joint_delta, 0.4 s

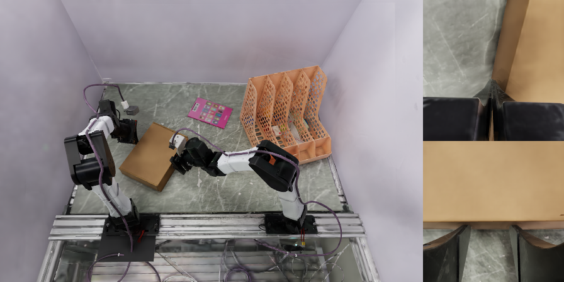R joints 58 118 64 23 -5 -3, 264 151 37, 37 77 -51, 90 -43 0, 55. L joints 15 101 64 -34 24 22, 353 335 50, 40 -33 -85, -25 -94 25, 0. Camera -186 43 943, 52 -4 -85, -1 -100 4

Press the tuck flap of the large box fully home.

R501498487524496501501 L506517521466520509541
